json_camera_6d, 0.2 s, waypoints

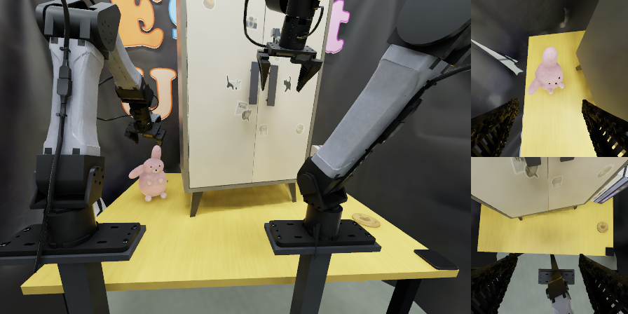R 118 -184 478, -9 73 68, 99 2 11, 94. L -360 -60 771, -18 62 76, 98 15 10, 94. Camera 447, 5 -96 -26
{"right": {"position": [0.118, -0.184, 0.478], "rotation": [-0.071, -0.685, 0.725, 0.994, 0.016, 0.112], "gripper": 0.094}, "left": {"position": [-0.360, -0.060, 0.771], "rotation": [0.051, -0.770, 0.636, 0.983, 0.151, 0.103], "gripper": 0.094}}

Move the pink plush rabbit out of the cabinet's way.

{"right": {"position": [0.118, -0.184, 0.478], "rotation": [-0.071, -0.685, 0.725, 0.994, 0.016, 0.112], "gripper": 0.094}, "left": {"position": [-0.359, -0.068, 0.803], "rotation": [0.052, -0.818, 0.573, 0.976, 0.162, 0.143], "gripper": 0.094}}
